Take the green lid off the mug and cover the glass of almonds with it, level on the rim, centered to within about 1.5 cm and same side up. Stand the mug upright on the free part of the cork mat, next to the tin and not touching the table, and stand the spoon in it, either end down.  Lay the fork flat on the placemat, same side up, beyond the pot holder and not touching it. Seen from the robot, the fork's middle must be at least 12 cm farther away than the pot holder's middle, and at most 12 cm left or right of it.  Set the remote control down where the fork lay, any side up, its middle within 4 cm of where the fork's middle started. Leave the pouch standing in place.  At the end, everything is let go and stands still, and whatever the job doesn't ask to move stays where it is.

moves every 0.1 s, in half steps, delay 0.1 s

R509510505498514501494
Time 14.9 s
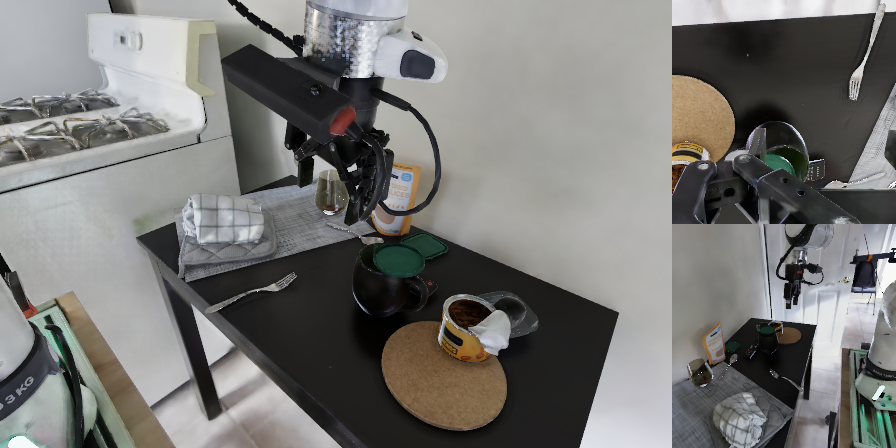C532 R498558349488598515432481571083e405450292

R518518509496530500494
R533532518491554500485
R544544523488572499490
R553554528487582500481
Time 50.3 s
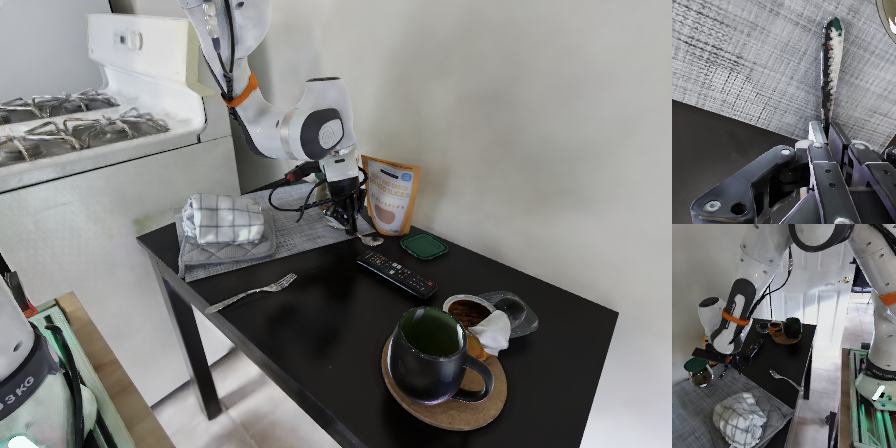C532 R512620429518598501563488577006e441480363

R498496496500498500494
R498496496500500500494
R498496496
R498496496
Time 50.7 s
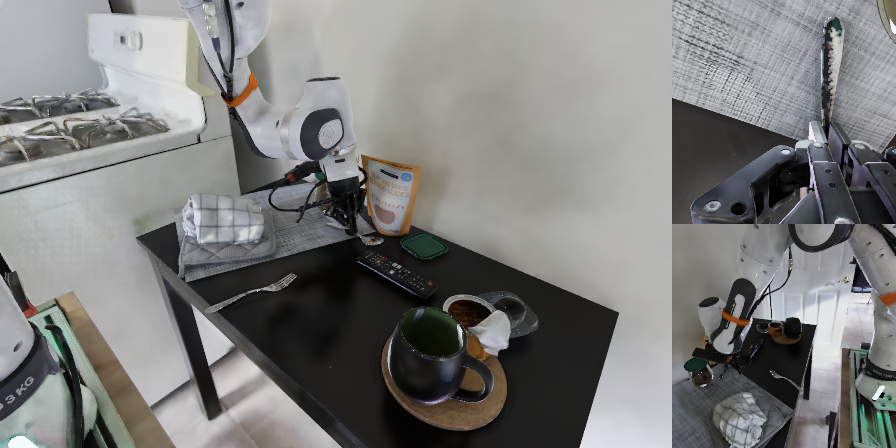C532 R512620428518598501562488577006e441479363

R498496496
R498496496
R498496496
R498498496
R498498496
R498498496
R498498496
R498498496
R498498496
R498496496
R499496498
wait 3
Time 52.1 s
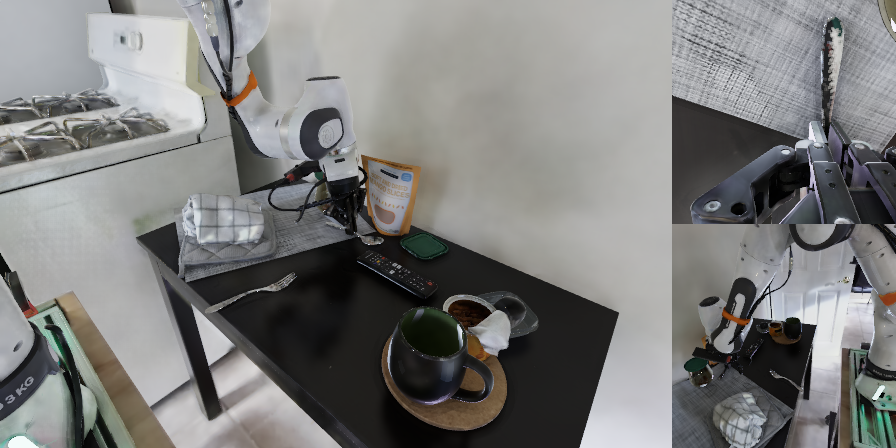C532 R511619428518598501563488577006e441478362

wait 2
R493474495
R486446489501498502494
R485418460504494513494
R484398434509488523494
R491388393513482536494
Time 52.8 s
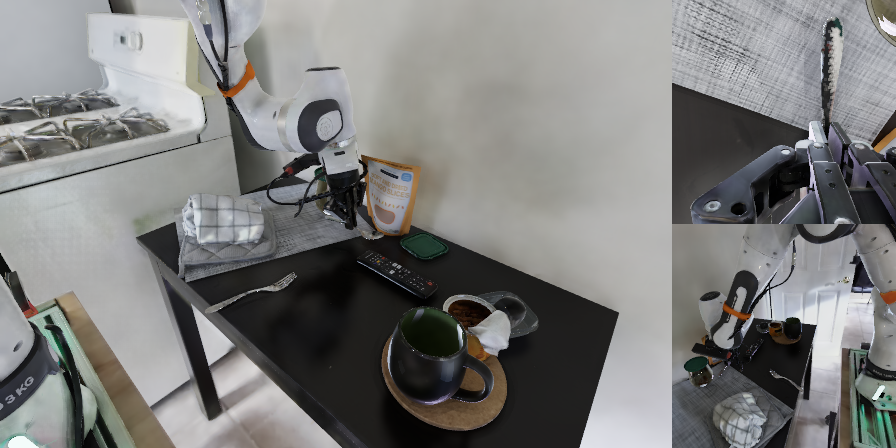C532 R511612426515599503562488578006e441473356

R498384366518478542494
R502388346520474546494
R501392340522474545494
R496400344522472547494
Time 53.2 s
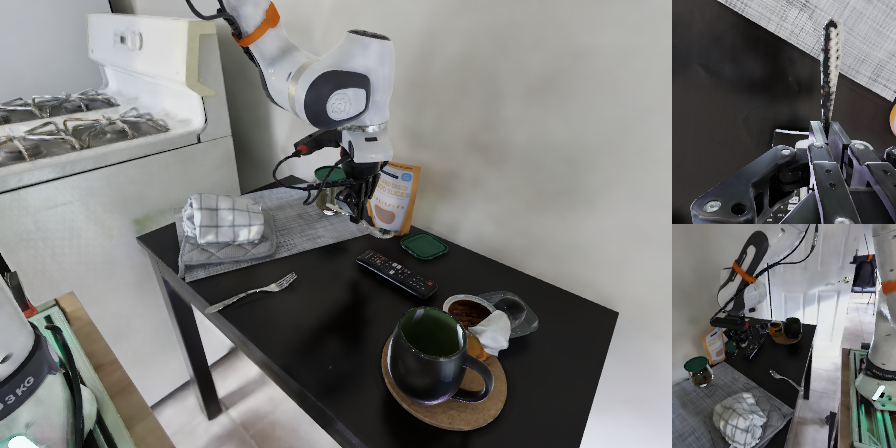C532 R514594401490599514556494583006e442462337

R495408350524472546494
R498414352524472546494
R505420353524474546494
R514424354523476544494
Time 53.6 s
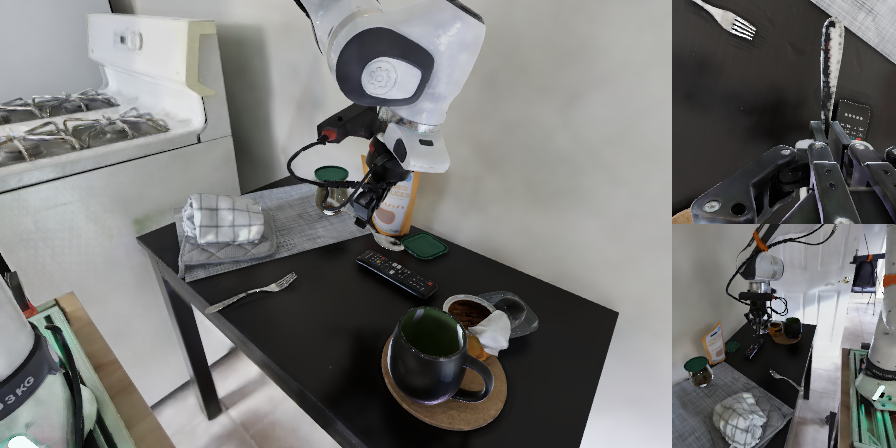C532 R513583379468592521547496588006e442457325

R525426353523476544494
R529434353523476544494
R536442352523476544494
R540460361520478541494
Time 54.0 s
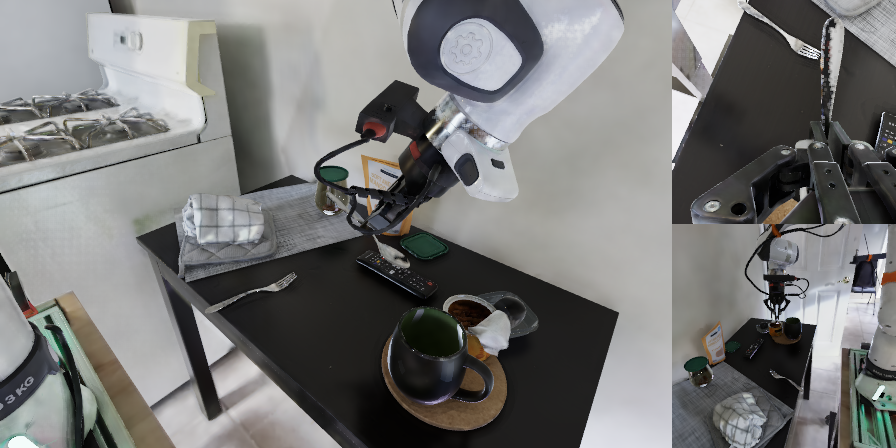C532 R513571356447580528538493592006e447458318

R542474369515478540494
R541492387510480535494
R538502398506480531494
R534512417500482524494
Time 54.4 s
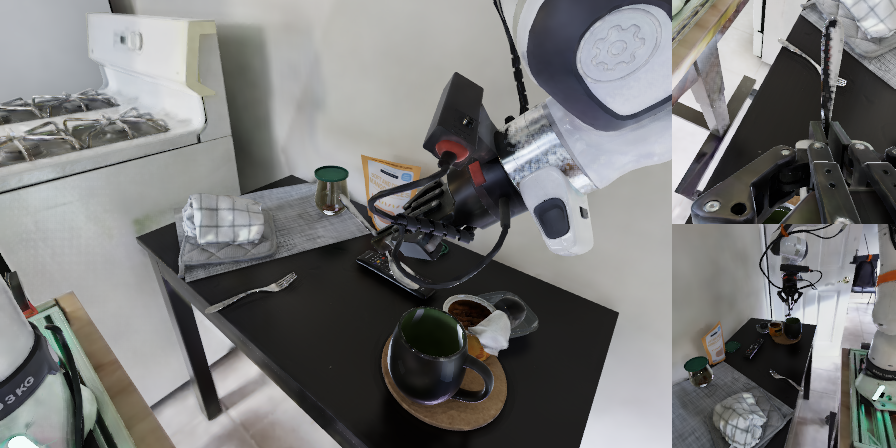C532 R515566338431565532532488594006e458464315

R530514433498484519494
R526512452495488513494
R523508465494490510494
R520506473492492506494
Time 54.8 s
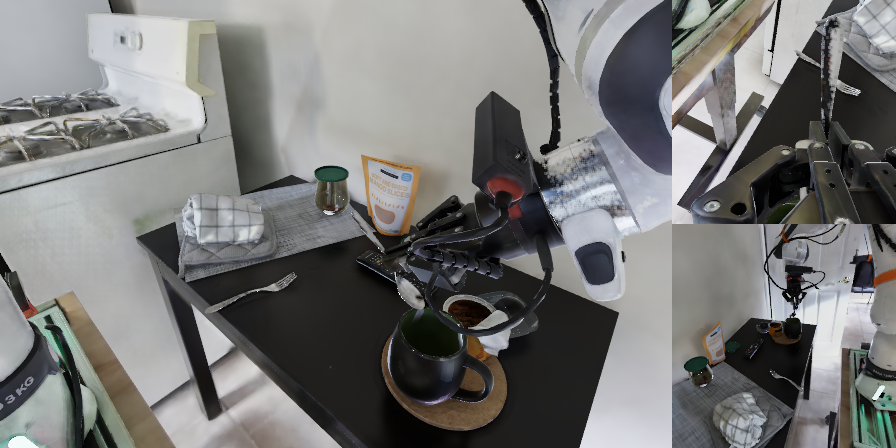C532 R517567334427561531530488595006e463468314

R517504476491492504494
R515504475491494504494
R513504476491494504494
R513504481493496503494
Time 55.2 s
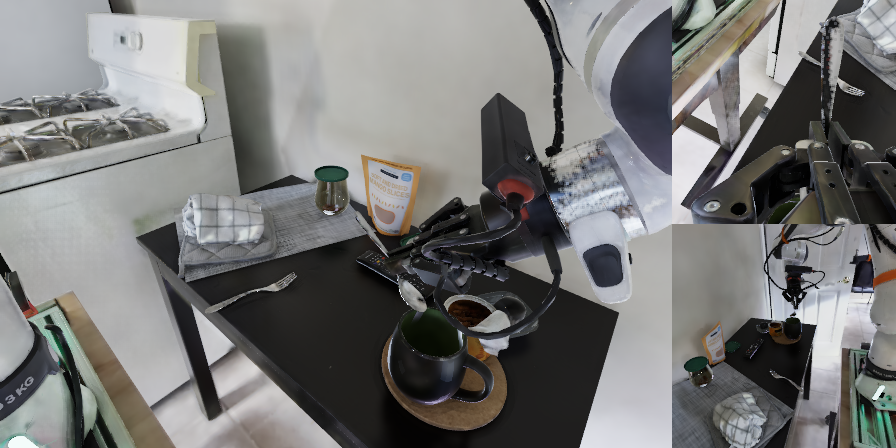C532 R517567332426561528528490596006e465470314

R514504487
R513502494
R508498498
R503496501
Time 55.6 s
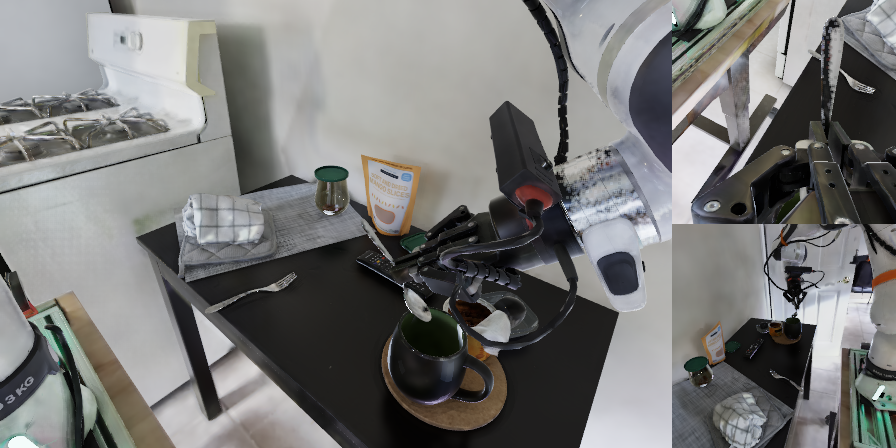C532 R519568330425561526527492596006e467471315

R499496503
R497496504
R497498504
R496498502
R496498502
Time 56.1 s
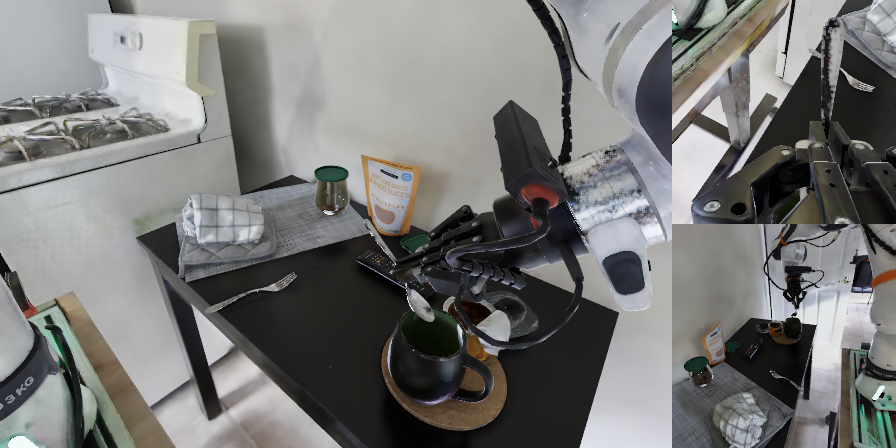C532 R519568330425561526527492596006e467472315

R496498502
R496498502
R496498502
R496498502
R500522500
R504548500
R516574497
R529598495
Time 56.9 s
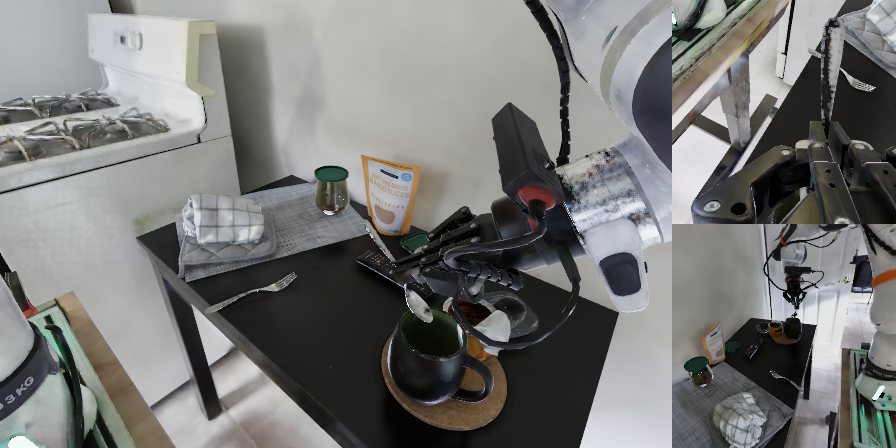C532 R520572330425561526528493596006e469474315

R538604495
R546600494
R545586496
R542574500505498497494
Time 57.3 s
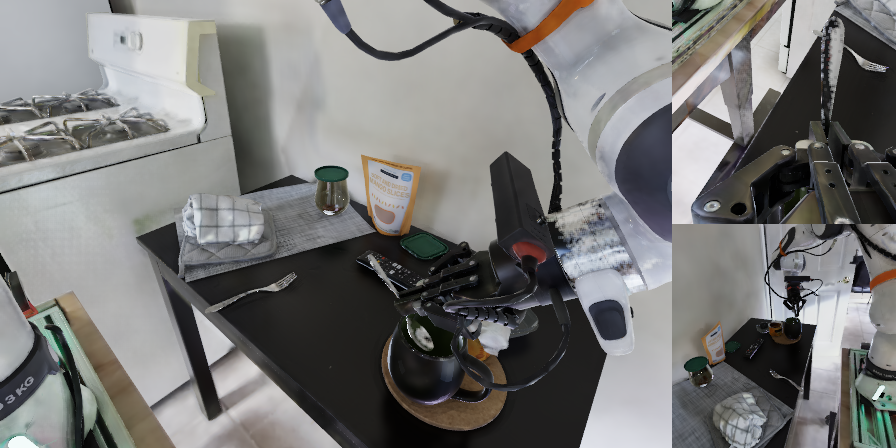C532 R522583329424560525528495596006e473479315

R537562502507498497494
R531554505507498497494
R526540508506500495494
R523530507506500495494
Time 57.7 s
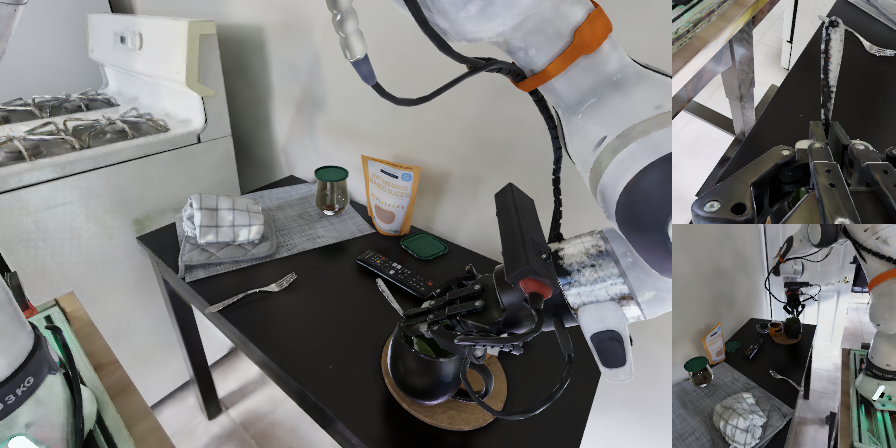C532 R524589328424560525527495596006e477483315

R521522508506500495518
R520518508507500497518
R519518507507500497517
R517518507507500497509
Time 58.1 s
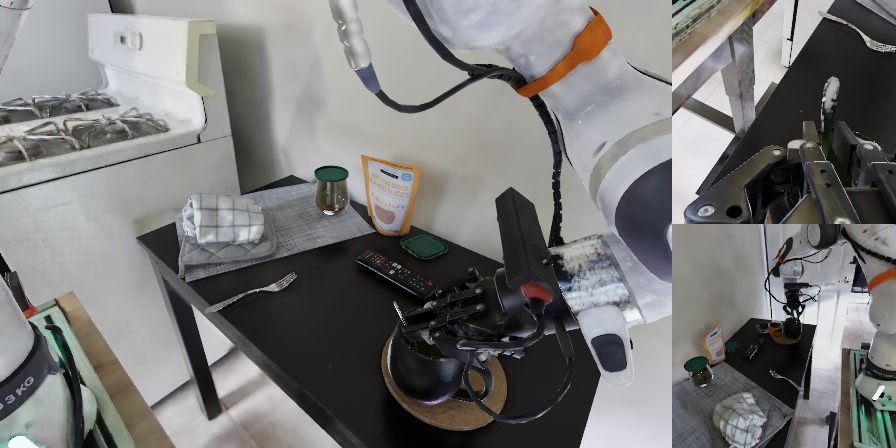C532 R525589328424560525527494596024e478485315

R514518507505500497500
R511514504
R505508502
hold
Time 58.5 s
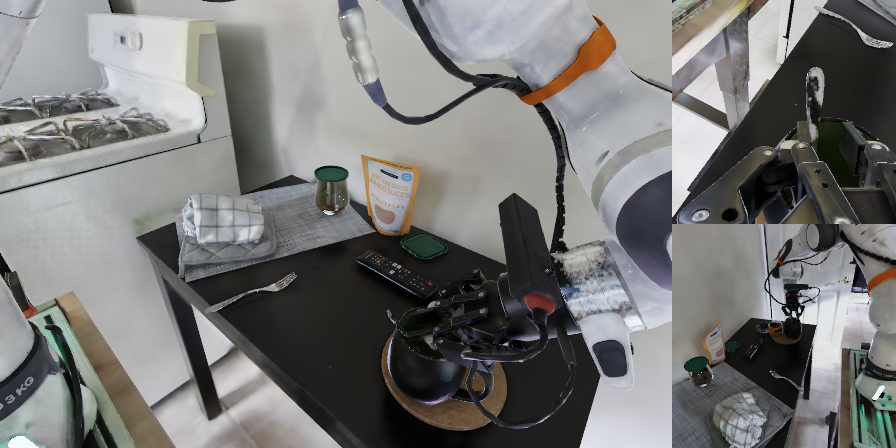C532 R526592329425560526527492596024e479486315

hold
R499496498
R499496498
R497496499
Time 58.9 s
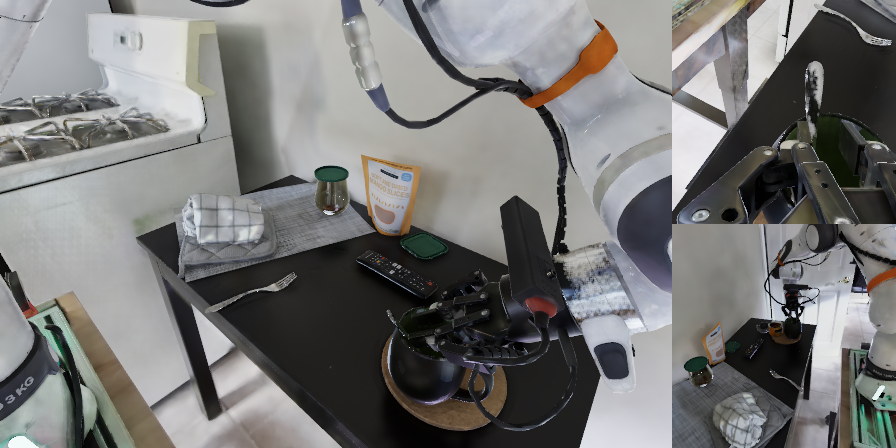C532 R527592329425561527527491596024e479487315

R497496499
R496496502
R496496502
R496496502
R496496502
R496496502
R496496502
R496496502
R497498499
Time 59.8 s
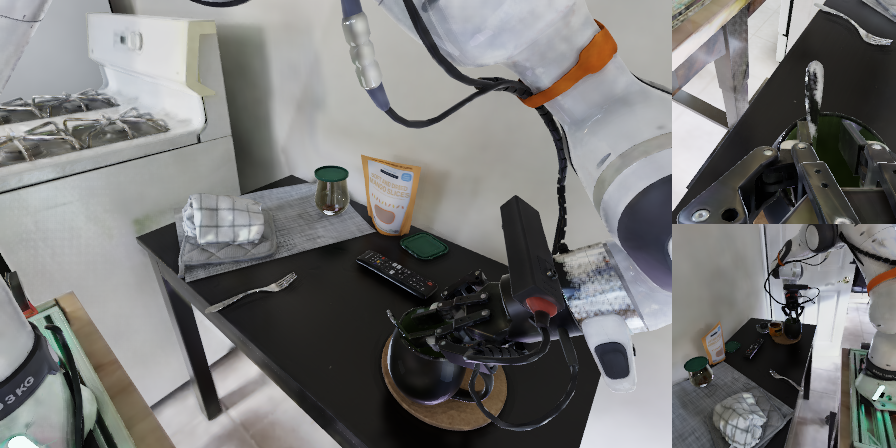C532 R527592329425561526527492596024e479487316

R497498499
R497498499
R496498500
R496498500
R496500500
R513474494
R532450487
R551418482501496493500
R569398478501490484500
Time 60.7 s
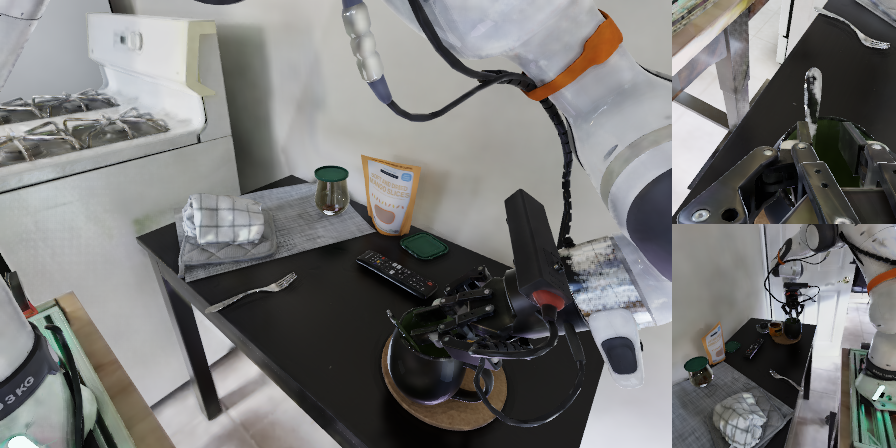C532 R529587328425561526526491596024e478485315

R553396490500486478500
R528402498500482476500
R472430520497476475500
R425456543495472471500
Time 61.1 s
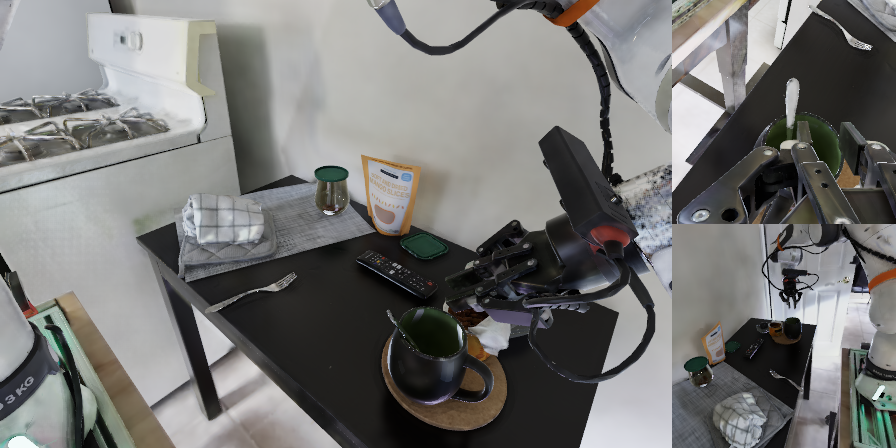C532 R535571330432570523519486597024e470476316

R378494565494468465500
R347518578495466458500
R327534578496464455500
R318542574497464453500
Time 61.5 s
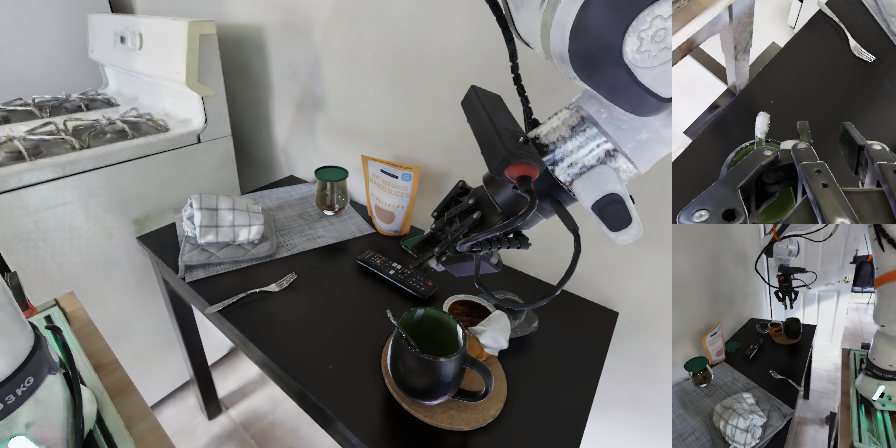C532 R521572343442580514504485599024e455464318

R318552565499464452500
R325556560498464450500
R333562558498464450500
R342564558497466448500
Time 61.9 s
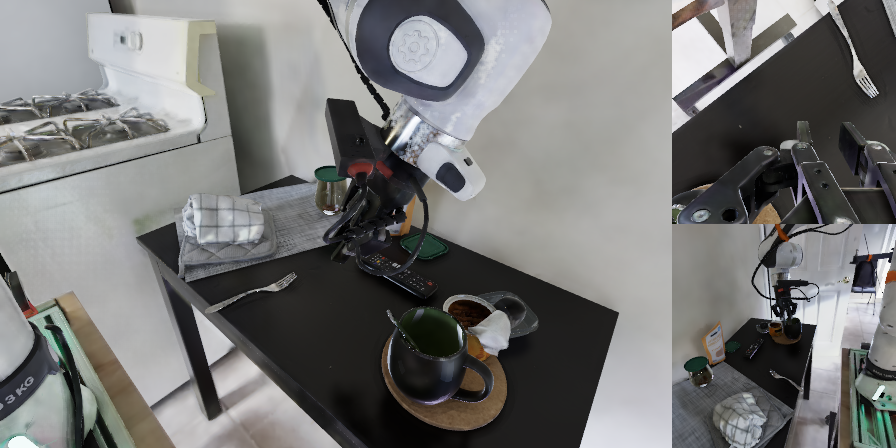C532 R495580356458590507483485597024e432452315

R352568557497468448505
R361570558497468448505
R381568553499472452500
R399566548498474454500
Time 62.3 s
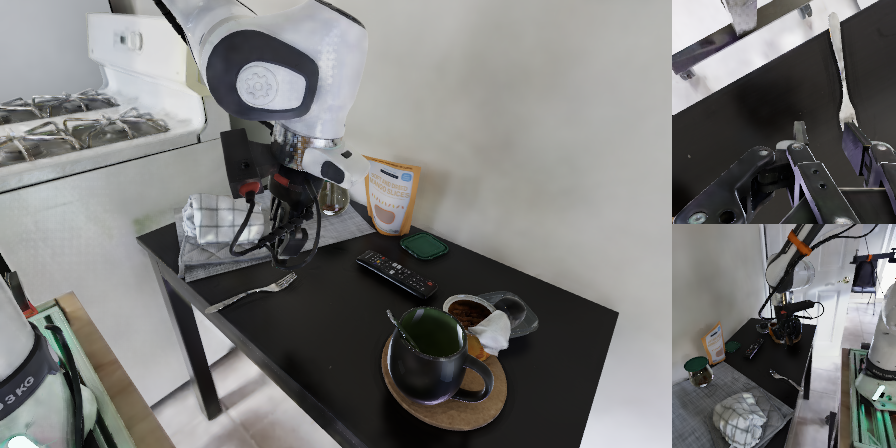C532 R470594367481598501464492593029e417449312

R426560540500478462500
R444556536500480467500
R467544529501484475500
R479538526500488482500
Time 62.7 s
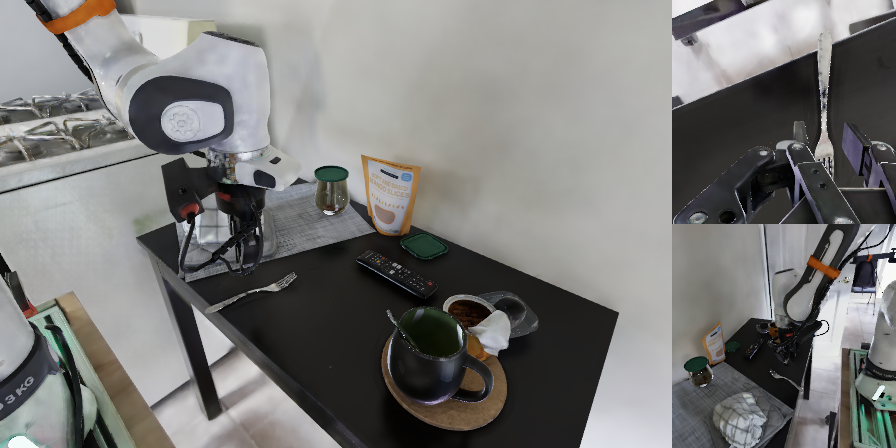C532 R461601370495600500455498589029e413449313

R493526523501492488500
R500518522501494493500
R505510520500496496500
R505506520
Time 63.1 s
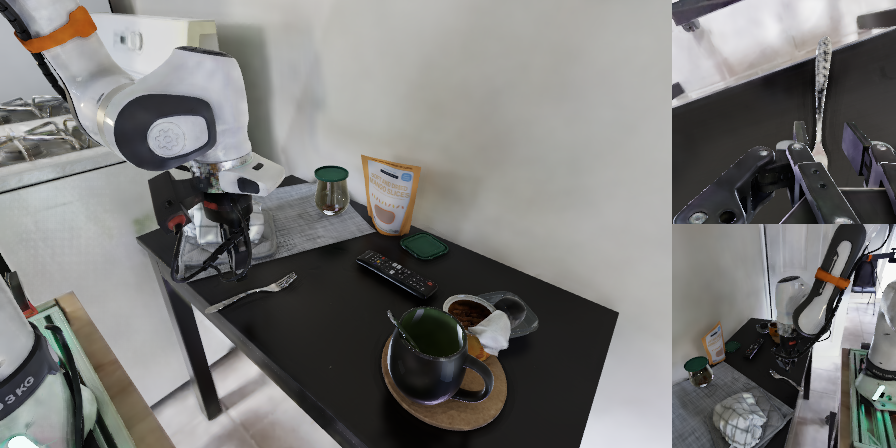C532 R459604371498600500453499588029e414449315

R507504519
R507504519
R506504517
R506504513
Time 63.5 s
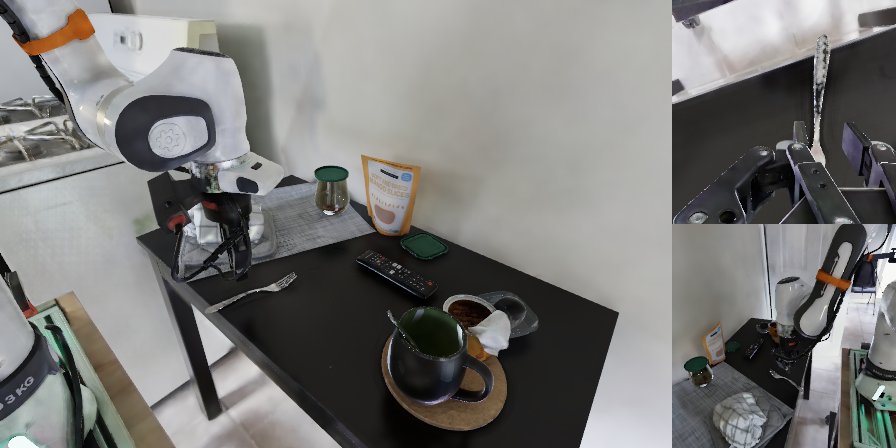C532 R459604372500600500452500588029e415449316

R507502510
R507502505
R507500501
hold
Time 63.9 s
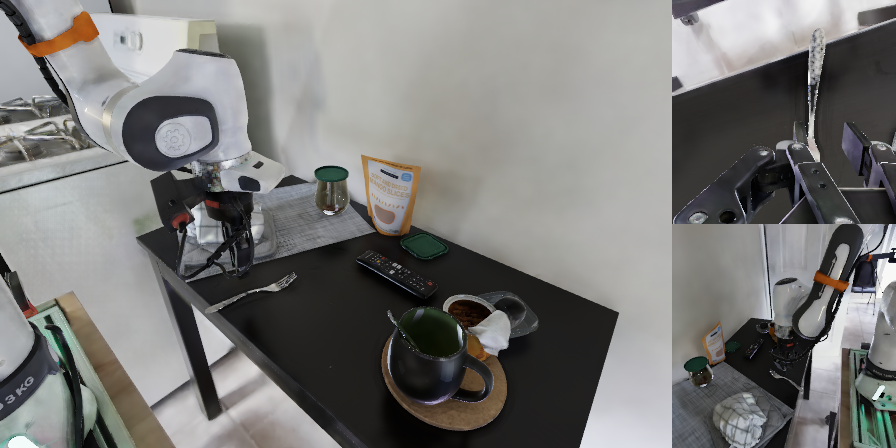C532 R460604374500600500452500588029e416449317

hold
hold
R496498497
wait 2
R498498496
R498498496
R498498496
R498498496
R498520496
R498540496
R499560498
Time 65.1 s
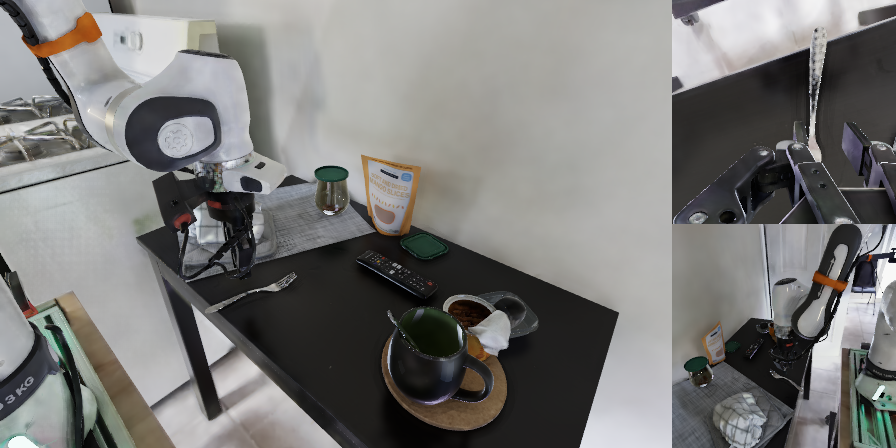C532 R460605373500600500452500587029e418450319

R497576499
R496576502
R497572504
R501558506
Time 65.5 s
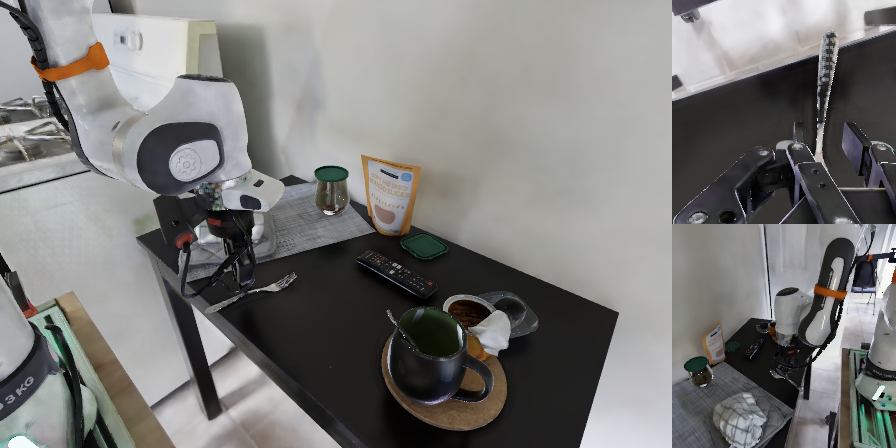C532 R459614372501600500451501587029e426452324

R507548510
R506532513
R503522516
R502514514
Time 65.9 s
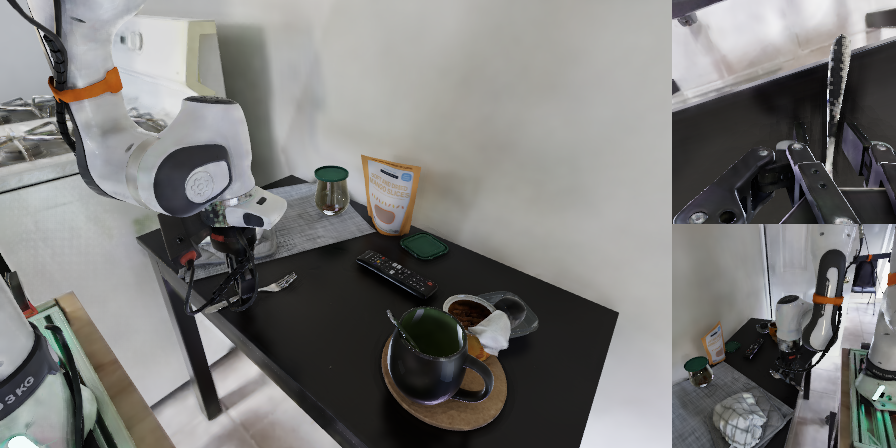C532 R459619372500600500451500587029e432454329

R502510513
R503508512
R503508510
R502508508500500500471
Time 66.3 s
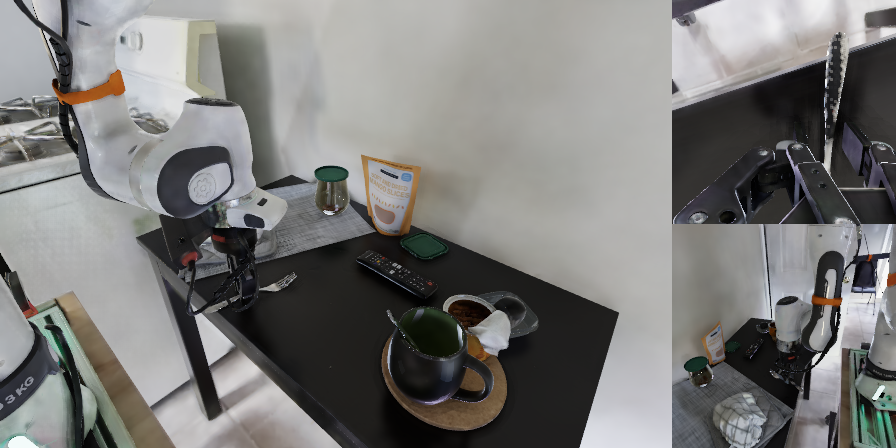C532 R460619373500600500452500588029e433455330

R501506506500500500471
R500504504500500500474
R501502502500500500483
R500500500500500500492
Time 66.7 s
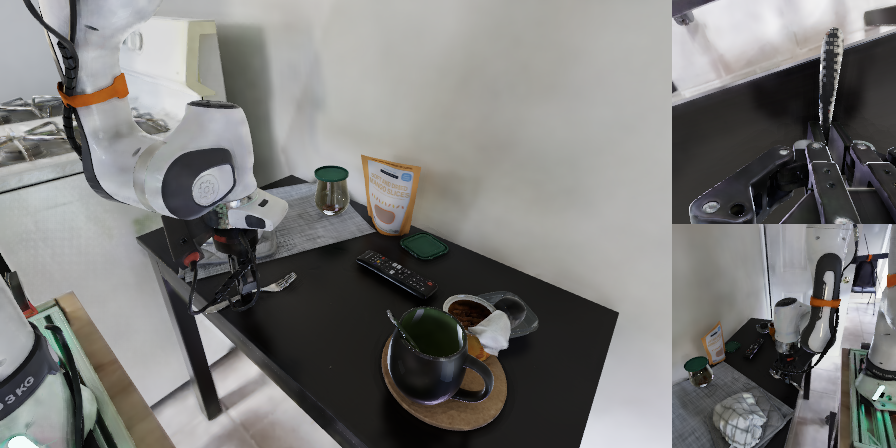C532 R460620373500600500452500588008e433455331

R500500500500500500493
R500500500500500500493
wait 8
R500472500
R499446503
R500416527500504500493
R501392544497506499493
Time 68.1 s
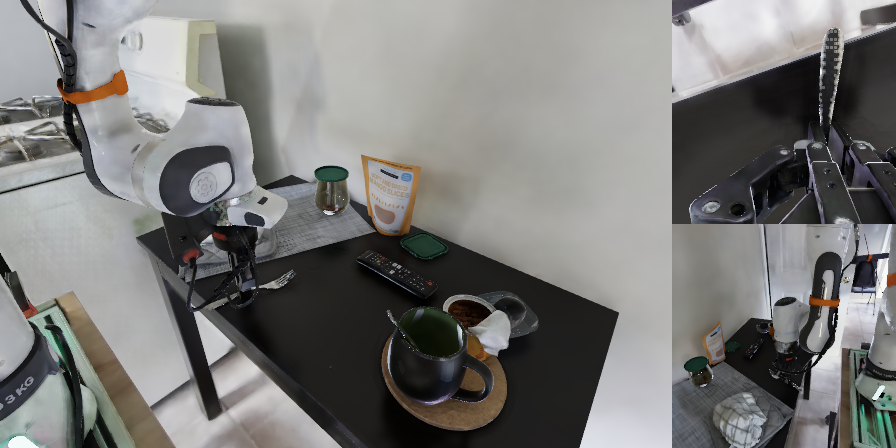C532 R459617376499600501453499588007e430454329

R499378576497508499493
R495374600497508499493
R487382621498512501493
R481394636499514503493
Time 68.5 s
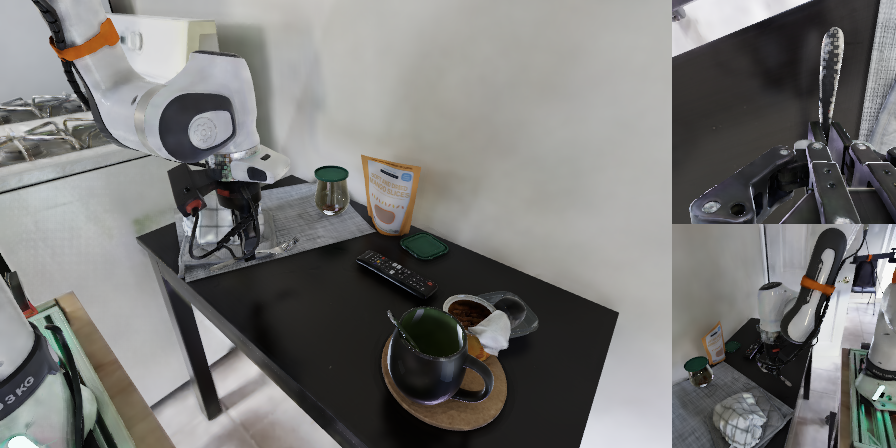C532 R460600393501600501457500590007e421451324

R476408645498516505493
R477420651498516505493
R478436657496516506493
R478450663495516507493
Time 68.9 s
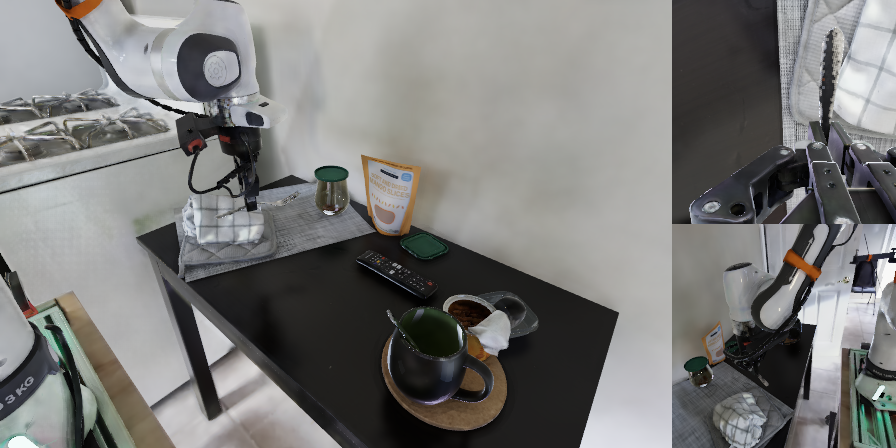C532 R458588413502600502464499593007e420452327

R483470668495514507493
R485482671495514507493
R486502675495514507493
R485516678493514508493
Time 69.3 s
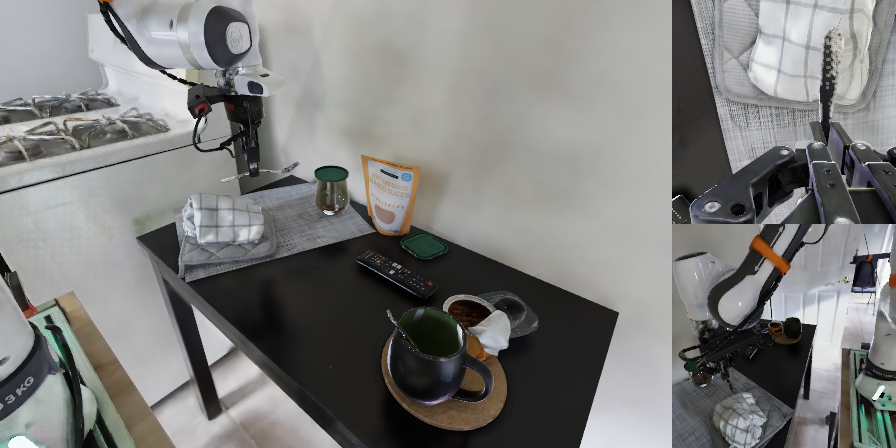C532 R456583437501600503471498596007e427457338

R487544672493514508493
R489568667495514507493
R493596639494514505493
R494614614494512505493
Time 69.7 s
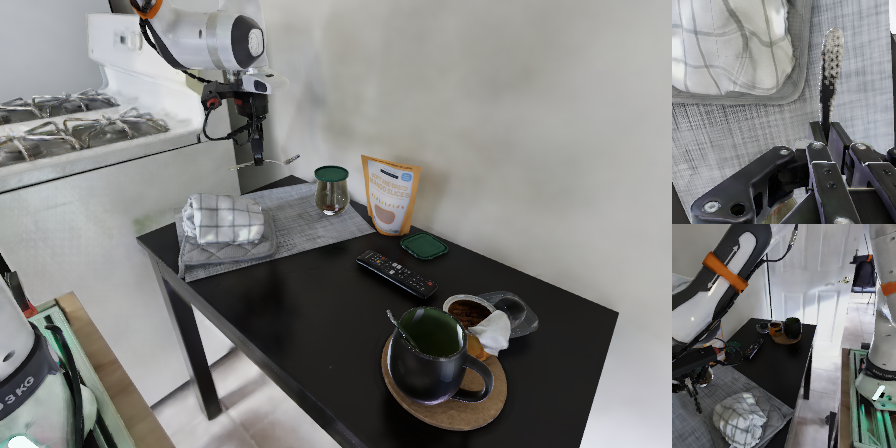C532 R454591461499600502478498598007e435469354

R499612580493510503493
R499600558495510503493
R502576541498508501493
R502556532
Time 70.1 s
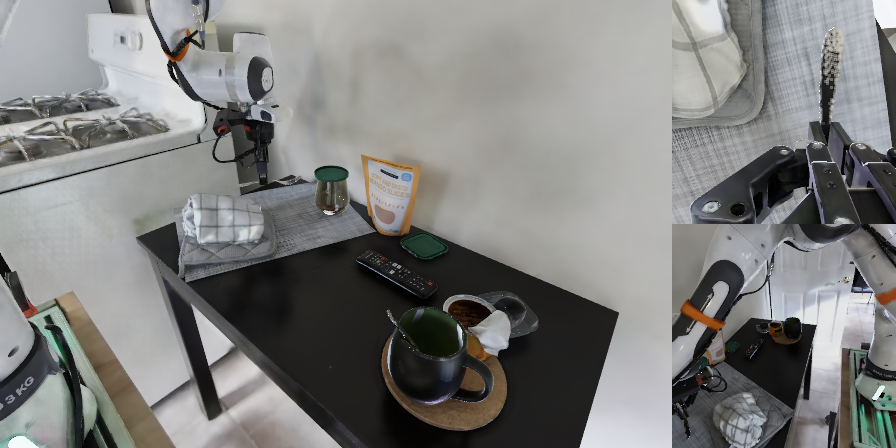C532 R453610469498600499483501599007e438483367

R500538524
R501528520
R499522516
R498518514
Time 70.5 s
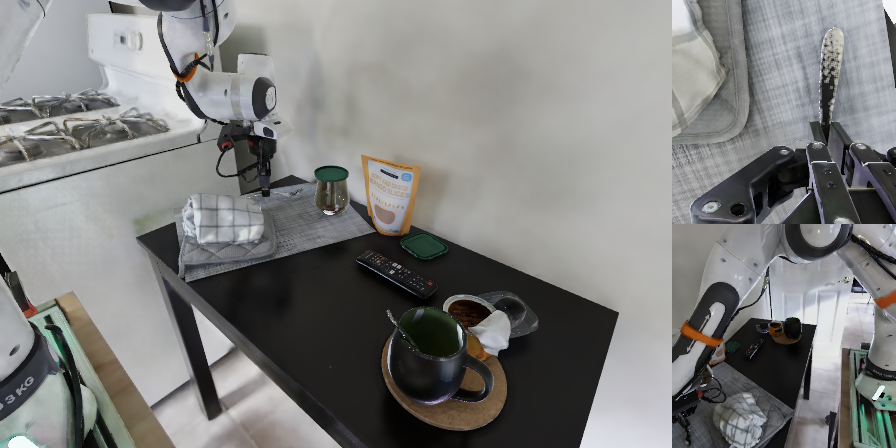C532 R453618470498600499485501599007e439489371

R498508514
R498498514
R499494512
R498494510
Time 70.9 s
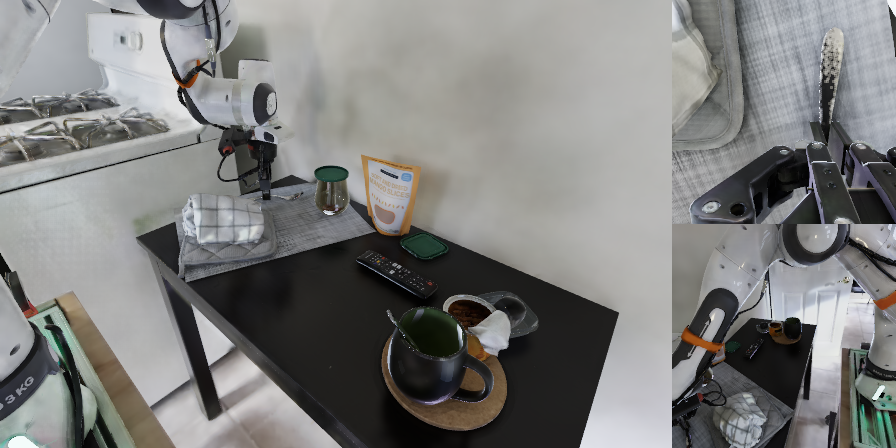C532 R453619471498600499485500599007e439490372

R498494510501500502521
R497494508501500502521
R498494505501500502520
R497494504499500503511
